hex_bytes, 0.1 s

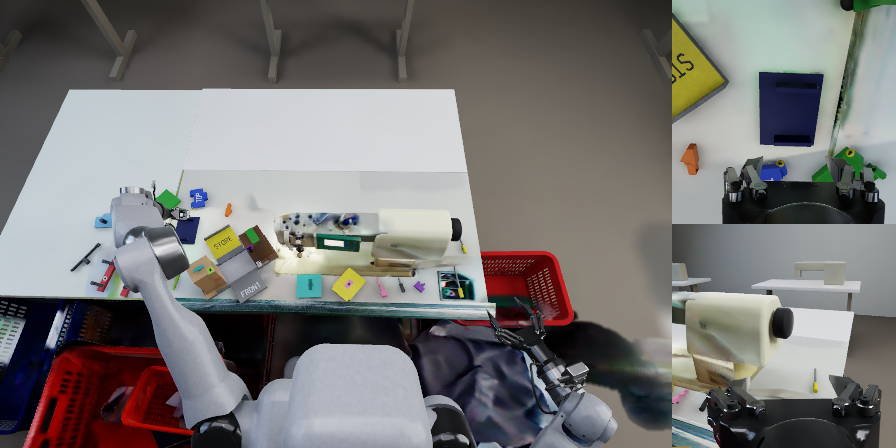R 432 982 225, -34 29 90, 94 1 35, 88. L -567 1096 566, -5 92 40, -100 -4 -3, 70. Camera 1171, -2 90 44, 100 2 0

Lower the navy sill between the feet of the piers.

8008008008008008000008007FC85982E86A81030E
